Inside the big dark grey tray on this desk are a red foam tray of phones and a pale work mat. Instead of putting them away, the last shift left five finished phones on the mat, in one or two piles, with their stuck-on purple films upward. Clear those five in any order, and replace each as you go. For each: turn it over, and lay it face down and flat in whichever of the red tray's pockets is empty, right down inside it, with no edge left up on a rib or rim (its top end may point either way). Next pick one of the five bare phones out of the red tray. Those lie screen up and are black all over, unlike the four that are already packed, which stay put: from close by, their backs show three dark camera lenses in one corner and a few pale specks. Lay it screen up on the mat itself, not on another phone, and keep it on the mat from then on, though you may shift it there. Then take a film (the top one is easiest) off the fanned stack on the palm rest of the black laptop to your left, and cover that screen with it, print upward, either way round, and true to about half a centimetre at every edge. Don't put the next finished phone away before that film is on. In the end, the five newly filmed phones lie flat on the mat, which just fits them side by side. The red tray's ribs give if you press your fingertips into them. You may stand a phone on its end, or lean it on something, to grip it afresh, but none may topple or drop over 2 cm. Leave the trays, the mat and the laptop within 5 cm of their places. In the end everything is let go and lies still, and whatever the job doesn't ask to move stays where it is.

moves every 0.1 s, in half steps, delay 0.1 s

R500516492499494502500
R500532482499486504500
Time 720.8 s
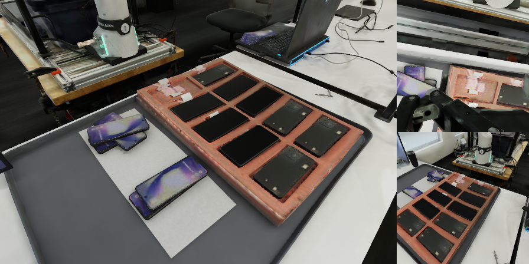C544 R453529415487595528559485580088e405447499

R502566463496472509500
R501594444495460514500
R501614434494450518500
R502624428494446520500
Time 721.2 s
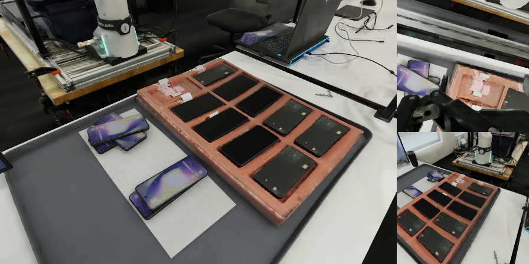C544 R453540409479595522547489588088e409446494

R501626426497444521500
R501626424496444519500
R500624422496444519500
R498624422496444519500
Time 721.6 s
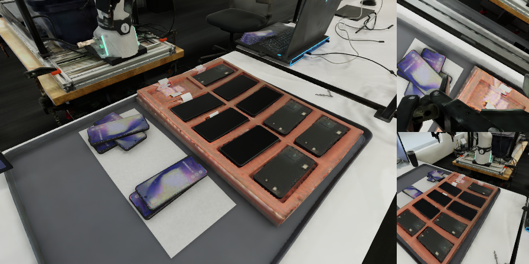C544 R454561398464593510519497598088e421444481

R498622422496442519500
R500622422496442519500
R500622422496444519500
R500624422496444519500
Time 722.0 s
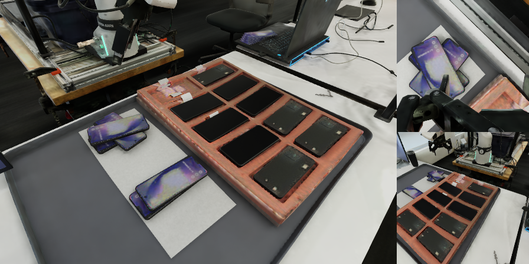C544 R454579387454589496492500600088e434446469

R501622424496446519500
R503620423496446519500
R504602429498452517500
R504588431497460515500
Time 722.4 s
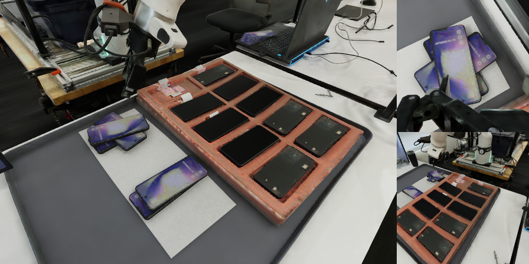C544 R454595380450585483468500595088e444451459

R505562441496472511500
R507544449494480508500
R505524462495488505500
R506510472495492503500
